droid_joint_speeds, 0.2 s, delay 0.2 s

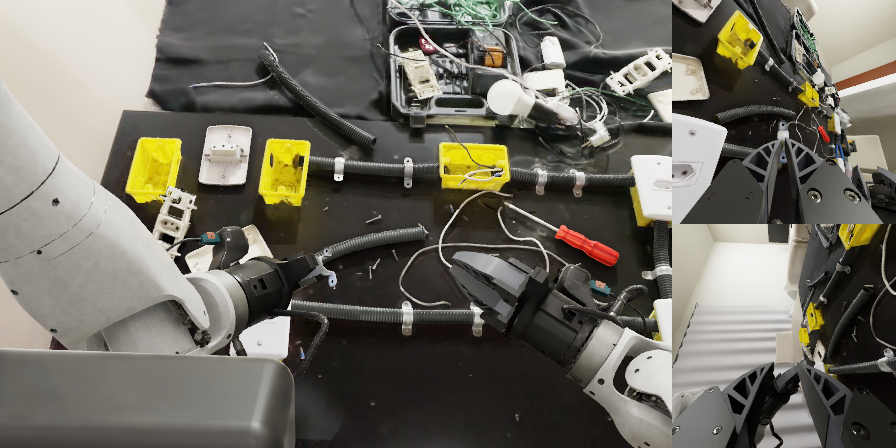R joints -43 -2 -12 -105 138 14 49, 341 -207 185, 60 79 -8, -6 -5 -100, 29. L joints -23 -87 67 -126 147 -42 -37, 363 -36 131, 59 -53 -61, 12 -69 72, 12. Camera 29 -79 819, 50 3 -86, 5 -100 0

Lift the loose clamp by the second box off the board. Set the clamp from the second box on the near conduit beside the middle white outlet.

[0.00, 0.00, 0.00, 0.00, 0.00, 0.00, 0.00, 0.67, -0.37, -0.57, -0.26, 0.17, -0.11, 0.24, 0.87, 0.93]
